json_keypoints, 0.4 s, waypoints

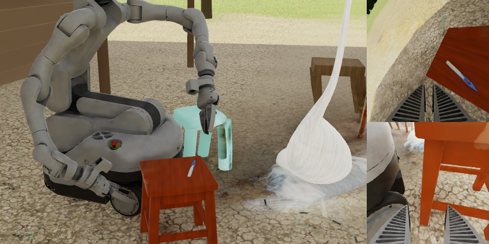R 259 -346 191, 57 55 -60, 70 -72 1, 75. L 555 -226 479, 26 -72 -65, -70 32 -63, 15. Camera 971 -1676 1060, -32 88 -34, 94 34 0
{"right": {"points": [190.4, -412.6, 263.2, 226.1, -312.2, 190.6, 292.2, -379.8, 191.2]}, "left": {"points": [523.9, -140.1, 556.2, 542.7, -220.6, 467.4, 567.6, -231.8, 489.9]}}

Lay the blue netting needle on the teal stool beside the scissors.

{"right": {"points": [190.5, -412.6, 263.2, 226.0, -312.0, 190.6, 292.6, -380.1, 191.2]}, "left": {"points": [512.7, -151.1, 519.6, 522.2, -235.6, 433.1, 556.0, -235.4, 443.8]}}
